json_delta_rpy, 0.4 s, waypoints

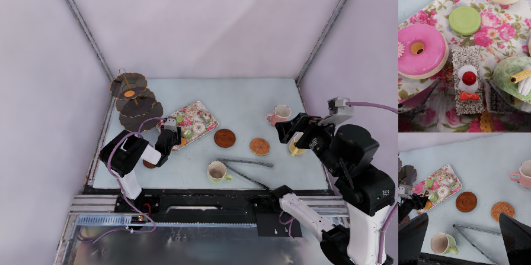R 156 -258 428, 94 20 -26, 12 -94 -31, 84. L 367 166 22, 91 -12 -39, -13 -99 -1, 48. Camera -176 9 951, 51 2 -86, 1 -100 -2

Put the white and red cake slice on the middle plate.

{"right": {"position": {"x": 0.0, "y": 0.0, "z": 0.2}}, "left": {"position": {"x": 2.3, "y": -1.7, "z": 1.3}, "rotation": {"roll": 0.0, "pitch": 0.0, "yaw": -0.4}, "grip": 0.45}}
